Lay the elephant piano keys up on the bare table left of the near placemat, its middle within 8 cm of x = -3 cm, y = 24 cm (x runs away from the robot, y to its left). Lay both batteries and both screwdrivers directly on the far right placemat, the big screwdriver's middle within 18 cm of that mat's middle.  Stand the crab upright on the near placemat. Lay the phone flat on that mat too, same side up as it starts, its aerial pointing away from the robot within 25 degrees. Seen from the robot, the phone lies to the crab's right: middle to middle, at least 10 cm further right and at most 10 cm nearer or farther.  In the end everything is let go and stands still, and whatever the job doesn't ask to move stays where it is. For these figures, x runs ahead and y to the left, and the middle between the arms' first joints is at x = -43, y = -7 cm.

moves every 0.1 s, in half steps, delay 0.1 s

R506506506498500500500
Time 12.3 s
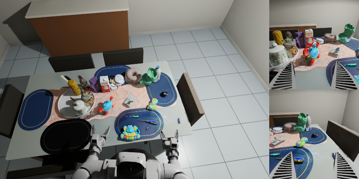C556 R564799352506537593600500494119e534748198 L433799365503537593600501496119e423744201

R513512513494498500500
R526520529490498501488
R532526540488496501488
R537528548488496501482
R537528552486496501488
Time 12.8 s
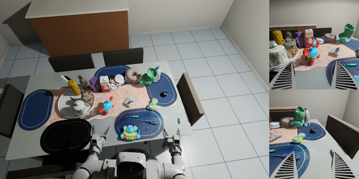C556 R571806358505546589600499495099e540763207 L433799365503537593600501496119e423744201

R533526548488496501495
R535524548488496499487e565584590
R541530548486496499487e576576600
R541528548486496499495
R541528550486496501487
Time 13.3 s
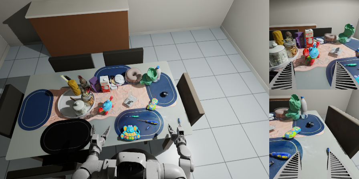C556 R581815369502558582600499498080e555783229 L433799365503537593600501496119e423744201

R543530550486496501487
R541528548486496499494
R543528548486496499488
R541526546486496499488
R534524540488496499495
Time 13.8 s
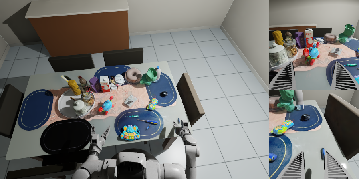C556 R592823380500568573600499501054e570790250 L433799365503537593600501496119e423744201

R520514527492498500500e550490541
R517512521492498500488e552484529
R529514518492500498488
R527512519494500498495
R515512515494498498500
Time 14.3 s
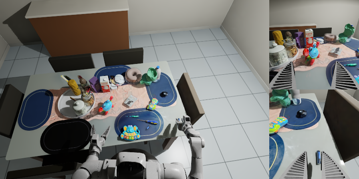C556 R597827385498573568600500503041e581788260 L433799365503537593600501496119e423744201

R509510512
R511508509
R507506510498500500500
R507504510496498500500e527486511
R504504508e533482508
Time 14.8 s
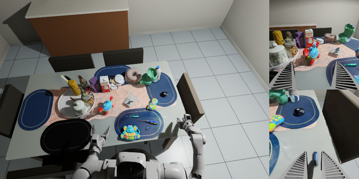C556 R599829387498575566600500504041e585786264 L433799365503537593600501496119e423744201

R513502509
R506504508
R502502504
Re512492503
Re512492503
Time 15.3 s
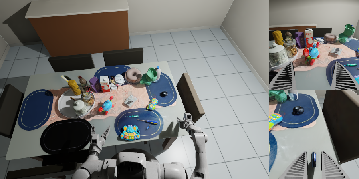C556 R600830389497576565600500504041e589784264 L433799365503537593600501496119e423744201

hold
hold
hold
R500510500498500500500
R500520500
R502530502500502500500
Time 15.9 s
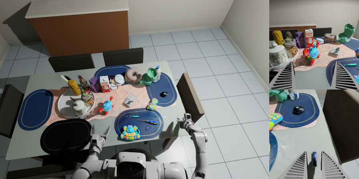C556 R600832389497576565600500504041e590783263 L433799365503537593600501496119e423744201

R504540500
R502544498e517486477
R502540498498502500500e521484479
R508526496
R502514498
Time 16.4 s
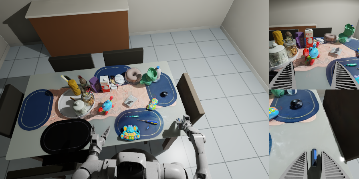C556 R601841389498576564600500503041e591782260 L433799365503537593600501496119e423744201

R500506500500500500460
R502502500500500500460
R500500500500500500480
R500500500500500500488
R500500500500500500488
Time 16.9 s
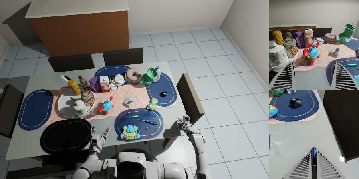C556 R601842389498577564600500503012e592781260 L433799365503537593600501496119e423744201

R500500500500500500488
R500494500
R500488500
R500478500e520484499
R502468500e526480501
R510464501
R504466500
R502474500
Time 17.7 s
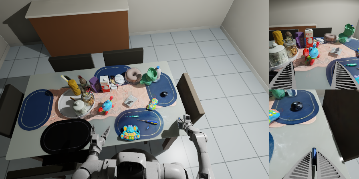C556 R601836388498577564600500503012e595778260 L433799365503537593600501496119e423744201

R502478502e522480499
R500486502e522482495
R510494501
R504498502
hold
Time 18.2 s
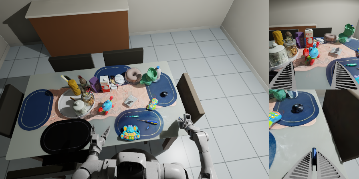C556 R600833388498577564600500503012e598777262 L433799365503537593600501496119e423744201

R502496502
R502496502
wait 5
R497500510
R491498523
R478500543500502500490
R473500560e505498560
R480494543e518486537
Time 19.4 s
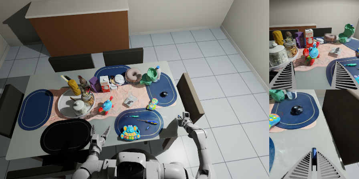C556 R596834396498577564600501502012e597778268 L433799365503537593600501496119e423744201

R495486550
R479498559500502498490
R474492570
R470490572502502502490e496494566
R472492572e498488566
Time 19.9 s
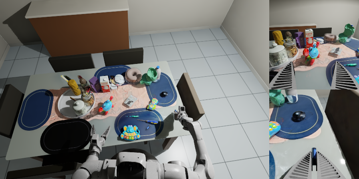C556 R591834409500577564600500500012e595778283 L433799365503537593600501496119e423744201

R484484577502504498490
R478484577
R468488574502502500490
R472490572e480488565
R470498572502502500490e480484563
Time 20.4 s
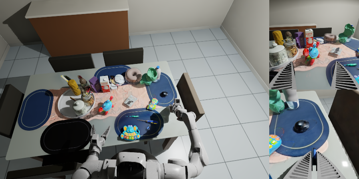C556 R584834427502577564600499498012e591776299 L433799365503537593600501496119e423744201

R478496577
R481496559
R479506547502502500490
R480522541
R481528527
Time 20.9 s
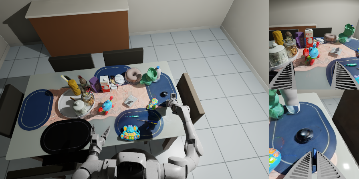C556 R580837440504576564600499495012e585774309 L433799365503537593600501496119e423744201

R491526515
R494522504
R496514500
R496508500500498500517
R496506498498498500517
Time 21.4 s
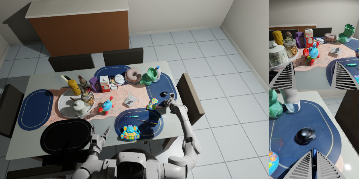C556 R580840442503576565600500495013e583775311 L433799365503537593600501496119e423744201

R498504498498500500515
R496504498
R494506496
R498504496
R498504496
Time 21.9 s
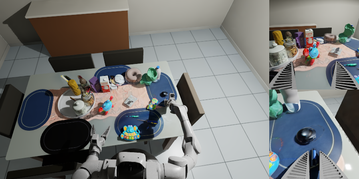C556 R580840442503576565600500495027e583774311 L433799365503537593600501496119e423744201

R498496498
R498488500
R498474502
R500462504
R500460504
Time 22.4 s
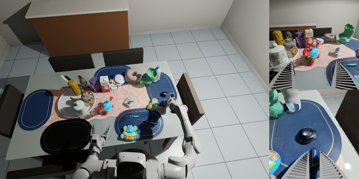C556 R579837442503577564600500495027e583774312 L433799365503537593600501496119e423744201

R500460504
R500466504
R500472502
R500484502e512492499
R500492504e512494497
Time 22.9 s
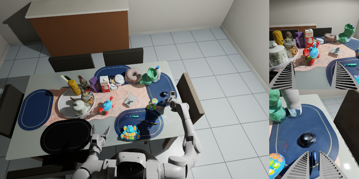C556 R579832441503577564600500496027e584773313 L433799365503537593600501496119e423744201

R506490506
R504492504
R502496504
R500496504
R500496504
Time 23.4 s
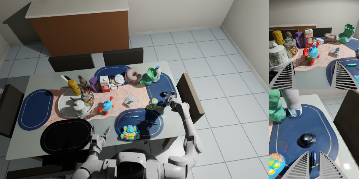C556 R579831442503577564600499495027e585772313 L433799365503537593600501496119e423744201

hold
hold
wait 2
R491500488500494500500
R485500477500490500500
R471504456500484498506
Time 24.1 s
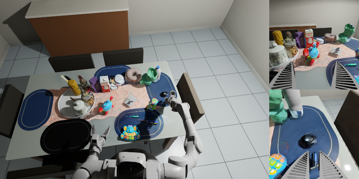C556 R578830441501576565600500499027e587772311 L433799365503537593600501496119e423744201

R463506440500478498506
R473508447498482500500
R477508447498482498506e542488462
R469504440498478498506e548484455
R466504436498476498500
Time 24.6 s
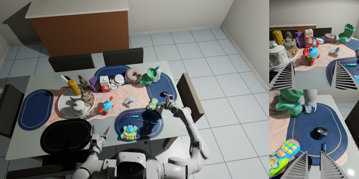C556 R569830428489576564599500517036e596771301 L433799365503537593600501496119e423744201

R477506455500484498500
R478502457500484498506
R469500448500478500506
R467500440500476498500
R482502457500484498500
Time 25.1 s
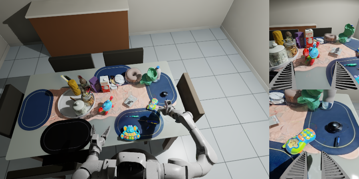C556 R561830416478576561594501533040e603767293 L433799365503537593600501496119e423744201

R480502459500484498506
R471500450502478498506
R465500440502476498500
R482502459500484498500
R480504459500478498500
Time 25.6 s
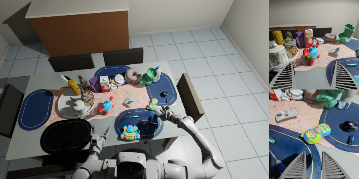C556 R553830403467576556586500551045e610761285 L433799365503537593600501496119e423744201

R469500452502470498500
R478504457500478498500e509490481
R486506469500476498505e504496492
R480508465498466500505
R486504473498462500500
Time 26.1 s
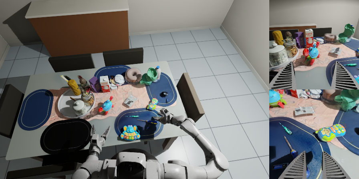C556 R546830393453576545570501572048e613757282 L433799365503537593600501496119e423744201

R493494486502462498500
R494490492504462498500e493508518
R492492492504462500500e487516523
R485496489502466502500
R490494493502472500500
